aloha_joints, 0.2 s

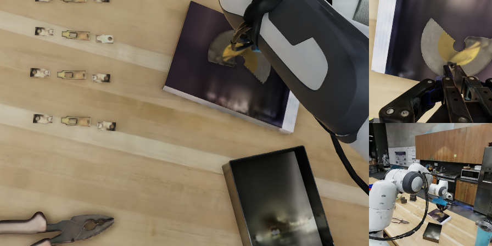R joints -12 20 4 -107 0 127 -4, 627 -98 39, 0 1 -100, 9 100 1, 11. Camera 297 206 695, 27 -27 -92, -7 -96 26
[-0.218, 0.345, 0.065, -1.859, 0.001, 2.224, -0.072, 0.13]

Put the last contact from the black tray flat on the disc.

[-0.219, 0.336, 0.065, -1.867, 0.002, 2.220, -0.074, 0.00]
